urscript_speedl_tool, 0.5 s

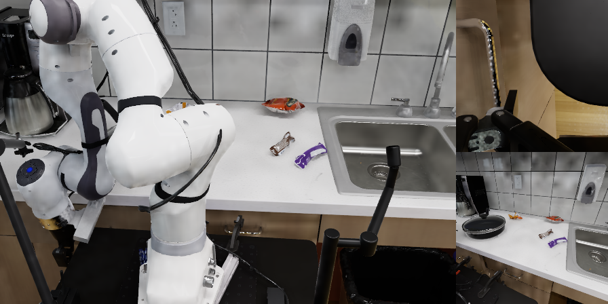R -406 907 939, 10 96 25, -12 27 -96, 87. Camera 950, 0 52 85, 100 -1 0

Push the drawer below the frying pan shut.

speedl(in_tool([-0.004, -0.037, 0.013, -0.01, 0.00, 0.00]), a=5)
rq_move(0)
